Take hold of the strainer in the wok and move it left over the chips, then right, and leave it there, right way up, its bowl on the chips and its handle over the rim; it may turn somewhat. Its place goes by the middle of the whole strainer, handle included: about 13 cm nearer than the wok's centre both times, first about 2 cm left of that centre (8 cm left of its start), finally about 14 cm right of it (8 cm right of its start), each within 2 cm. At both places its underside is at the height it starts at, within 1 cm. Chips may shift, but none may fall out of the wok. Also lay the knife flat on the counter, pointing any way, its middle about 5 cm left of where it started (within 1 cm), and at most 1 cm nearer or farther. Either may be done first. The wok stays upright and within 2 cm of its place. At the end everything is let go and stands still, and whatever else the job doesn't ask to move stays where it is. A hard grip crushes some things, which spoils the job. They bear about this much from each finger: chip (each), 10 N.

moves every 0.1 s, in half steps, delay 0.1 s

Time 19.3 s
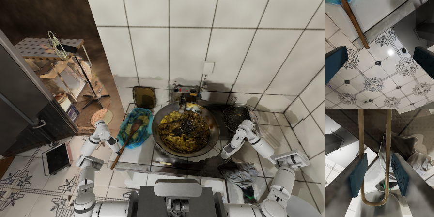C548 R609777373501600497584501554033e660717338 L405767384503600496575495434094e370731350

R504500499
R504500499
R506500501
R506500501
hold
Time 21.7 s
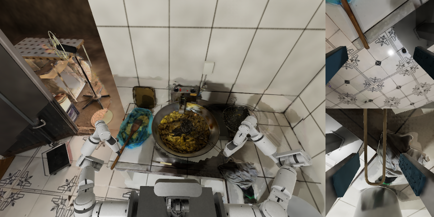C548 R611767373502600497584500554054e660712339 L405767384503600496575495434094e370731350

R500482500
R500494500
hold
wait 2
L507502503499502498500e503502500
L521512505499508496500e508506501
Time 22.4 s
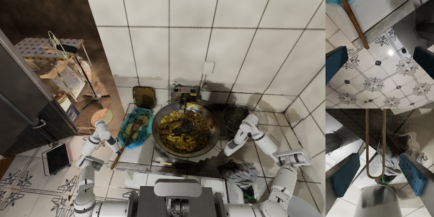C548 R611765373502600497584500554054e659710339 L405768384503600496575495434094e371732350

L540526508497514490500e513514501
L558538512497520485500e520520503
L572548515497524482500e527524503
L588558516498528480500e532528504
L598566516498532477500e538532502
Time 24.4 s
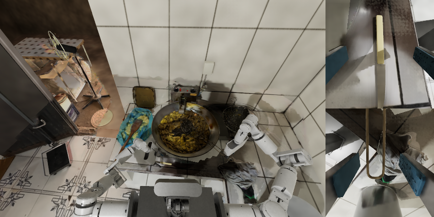C548 R611765373502600497584500554054e659710339 L490829389555582487479499402094e406759344

hold
hold
hold
hold
L500504500500500500480
L498510501500498500480
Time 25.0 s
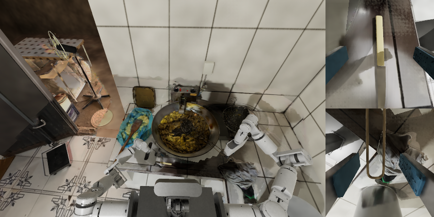C548 R611765373502600497584500554054e659710339 L490829389555582487479499402085e406760344

L498512501500498500489
L498510501
L498508501500498500478
L500506500500498500479
L500506500500498500489
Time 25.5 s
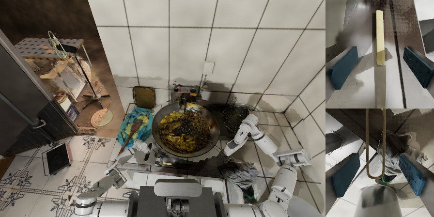C548 R611765373502600497584500554054e659710339 L490832389555582488480499402058e406760343

L500506500
L500508500
L500506500
hold
L500504500500498500479
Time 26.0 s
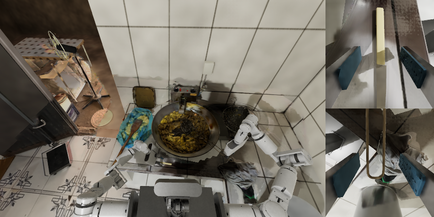C548 R611765373502600497584500554054e659710339 L490833389556582488481499402055e407761343

L500506500500498500479
L500506500500500500489
L500504500
L500504500
L500504500
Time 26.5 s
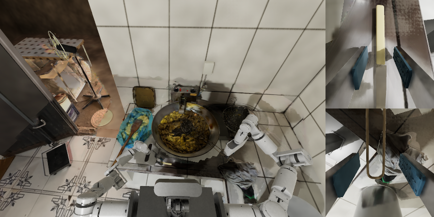C548 R611765373502600497584500554054e659710339 L490835389556582489481499402035e407761342

L500504500
L500504500
L500504500
hold
hold
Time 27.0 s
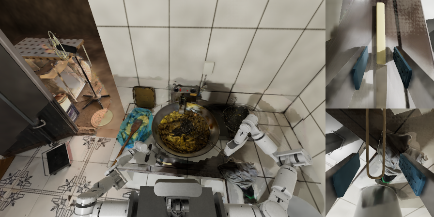C548 R611765373502600497584500554054e659710339 L490836389556582489481499402035e407761342

hold
hold
L500500500500500500465
L500500500500500500465
L500500500500500500477
L500500500500500500489
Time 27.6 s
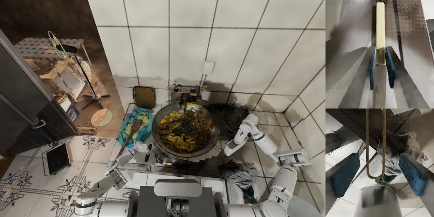C548 R611765373502600497584500554054e659710339 L490836389556582489481499402012e407762342

L500500500500500500489
L500502500500500500489
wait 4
L494492499
L488486501
L486488501
L481492501
L481494501
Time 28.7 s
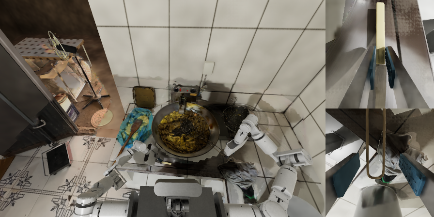C548 R611765373502600497584500554054e659710339 L488833389556582489481500402012e405762342

L480496500
L487498499
L490500500
L488500501
L486502501
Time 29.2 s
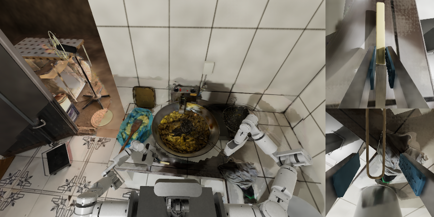C548 R611765373502600497584500554054e659710339 L484833389556582489481500402012e402762342

L487502499
L490502500
L491502501
L490502500
L494500499
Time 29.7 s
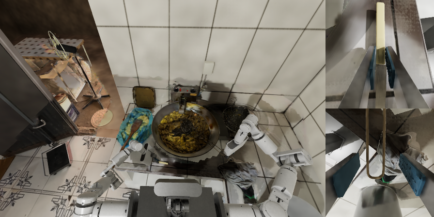C548 R611765373502600497584500554054e659710339 L481833389556582489481500402012e400762341

L496502501
L496502501
L494502499
L493502500
L494502502
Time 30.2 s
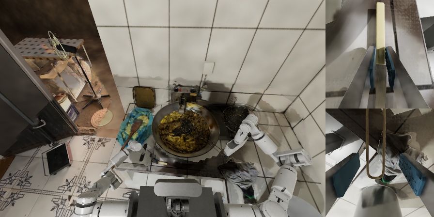C548 R611765373502600497584500554054e659710339 L480834389556582489481500402012e399762341

L496502501
hold
L497502500
L497504500
L497504500
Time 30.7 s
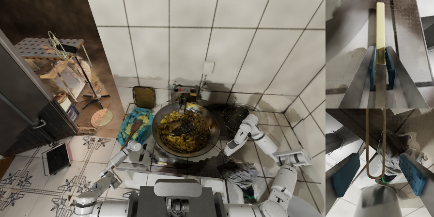C548 R611765373502600497584500554054e659710339 L479834389556582489481500402012e398762341

L497504500
L497504500
L498504501
L498504501
L497502500
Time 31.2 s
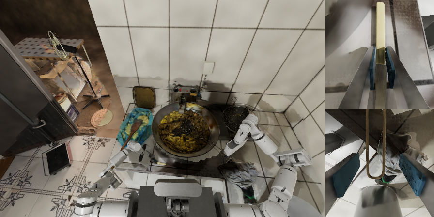C548 R611765373502600497584500554054e659710339 L478836389556582489481500402012e398762340

L499502498
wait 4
L498500501500500500523
L500500500500500500523
L500500500500500500515
hold
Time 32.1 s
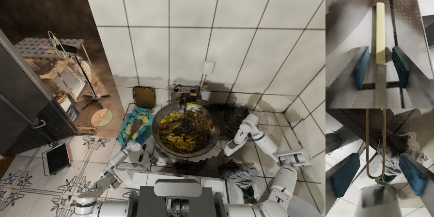C548 R611765373502600497584500554054e659710339 L478836389556582489481500402034e398762340

hold
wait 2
L500488500
L500476500
L500472500
L500472500
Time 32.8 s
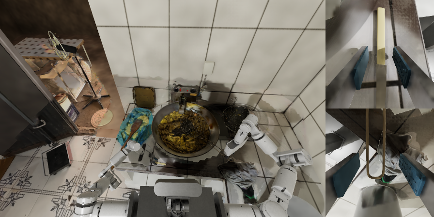C548 R611765373502600497584500554054e659710339 L478832389556582489481500402034e397762341

L500474500
L500474500
L498472501
L500472500
L500484500
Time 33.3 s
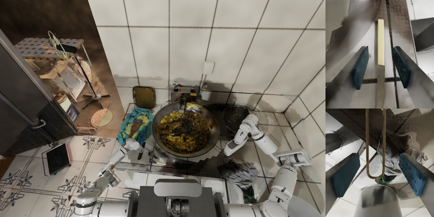C548 R611765373502600497584500554054e659710339 L478824389556582489481500402034e395760341

L500494500
hold
hold
hold
hold
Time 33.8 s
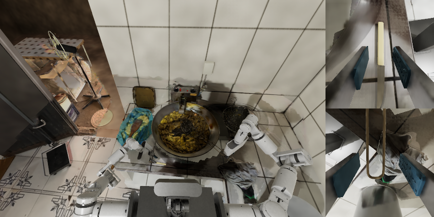C548 R611765373502600497584500554054e659710339 L478824389556582489481500402034e395760342

hold
hold
hold
hold
hold
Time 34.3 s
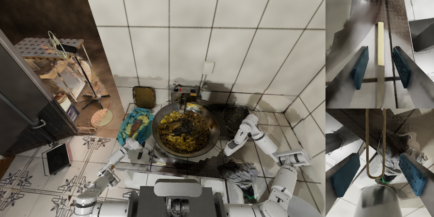C548 R611765373502600497584500554054e659710339 L478824389556582489481500402034e395760342

hold
hold
hold
hold
hold
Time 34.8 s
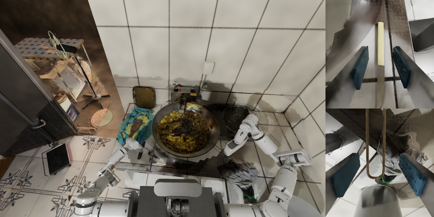C548 R611765373502600497584500554054e659710339 L478824389556582489481500402034e395760342

done
